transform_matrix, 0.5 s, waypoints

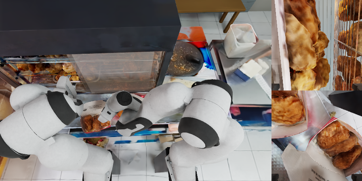R 280 175 190, 21 39 -90, -84 54 4, 78. L 454 401 234, 98 -17 -7, 7 -1 100, 78. Camera -82 33 1100, 46 -2 -89, -4 -100 1
right matrix: -0.496 -0.843 0.206 0.280 -0.751 0.536 0.386 0.175 -0.436 0.037 -0.899 0.190; gripper: 0.078
left matrix: 0.172 0.070 0.982 0.454 0.985 -0.014 -0.172 0.401 0.001 0.997 -0.072 0.234; gripper: 0.078

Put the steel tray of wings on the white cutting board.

right matrix: -0.496 -0.843 0.207 0.279 -0.750 0.536 0.387 0.175 -0.438 0.037 -0.898 0.190
left matrix: 0.172 0.049 0.984 0.453 0.985 -0.008 -0.172 0.401 -0.001 0.999 -0.049 0.241; gripper: 0.070
